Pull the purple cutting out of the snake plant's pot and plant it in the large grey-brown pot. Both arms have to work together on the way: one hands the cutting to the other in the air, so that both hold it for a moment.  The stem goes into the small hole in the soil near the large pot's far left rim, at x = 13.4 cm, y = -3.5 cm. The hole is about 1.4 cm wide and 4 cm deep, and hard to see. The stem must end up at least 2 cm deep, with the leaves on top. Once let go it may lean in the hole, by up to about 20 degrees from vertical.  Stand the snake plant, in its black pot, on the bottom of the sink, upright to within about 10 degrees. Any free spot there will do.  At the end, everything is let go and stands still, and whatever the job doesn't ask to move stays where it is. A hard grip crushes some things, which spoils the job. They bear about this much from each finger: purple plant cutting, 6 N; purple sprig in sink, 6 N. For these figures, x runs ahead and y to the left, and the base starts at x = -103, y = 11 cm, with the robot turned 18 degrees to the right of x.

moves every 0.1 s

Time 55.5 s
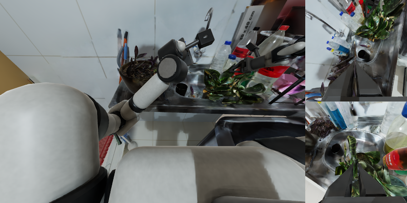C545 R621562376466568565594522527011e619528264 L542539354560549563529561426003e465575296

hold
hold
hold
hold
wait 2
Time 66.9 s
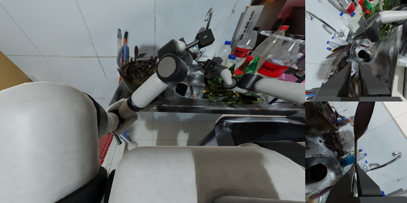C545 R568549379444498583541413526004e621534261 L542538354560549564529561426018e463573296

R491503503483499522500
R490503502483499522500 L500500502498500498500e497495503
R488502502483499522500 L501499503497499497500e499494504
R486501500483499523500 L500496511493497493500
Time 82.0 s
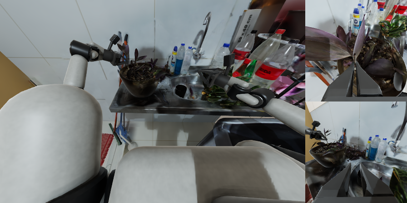C546 R564556366443501582582500557024e624556246 L462558395572548551558499419004e431566289

L499506499
L498508500
L498507501
L498508501
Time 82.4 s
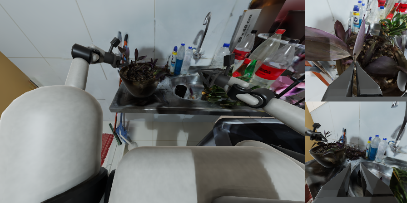C546 R564556366443501582582500557024e624556246 L462561395572548551558499419004e431567288

L499509500
L500511500
L499511500
L500507500
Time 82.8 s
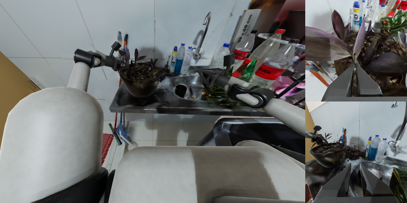C546 R564556366443501582582500557024e624556246 L462566395572548550558499419004e431569287

L500505501
L500505501
L500506500
L500507500
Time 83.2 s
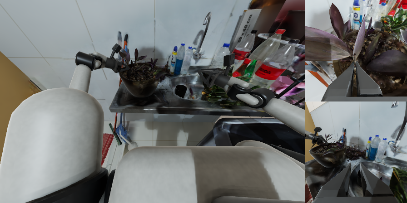C546 R564556366443501582582500557024e624556246 L462568395572548551558499419004e431571286

L500505501
L500504501
hold
hold
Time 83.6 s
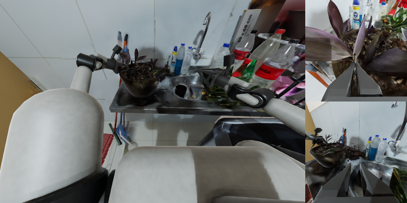C546 R564556366443501582582500557024e624556246 L462569395572548551558500418004e432571286

hold
hold
L499501500499500501536
L499500500499500501536
L498501500499499501524
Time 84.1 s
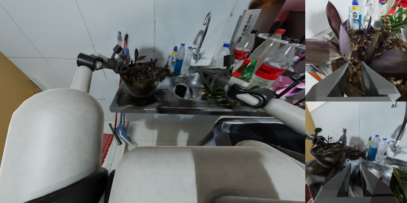C546 R564556366443501582582500557024e624556246 L463569395572548550557500418035e432571286

L498501500500499500506
L498500500
L498501500
L498501500
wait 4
L497500498
L495498497
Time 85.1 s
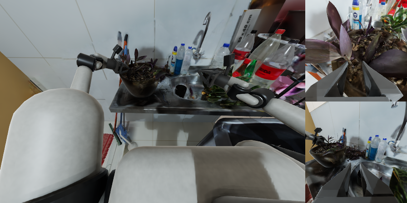C546 R564556366443501582582500557024e624556246 L463569395572548551558500418038e431571285

L489494492
L484490488
L480485484
L483482484
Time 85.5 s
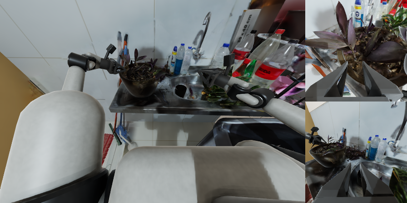C546 R564556366443501582582500557024e624556246 L454567391570549552560499420038e428571282

L488483487
L494483489
L496483490
L496484491
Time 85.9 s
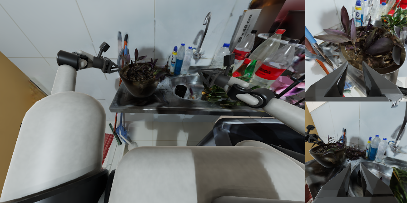C546 R564556366443501582582500557024e624556246 L449564387570549552560499420038e426570280

L498485493
L500487494
L501488494
L502488495
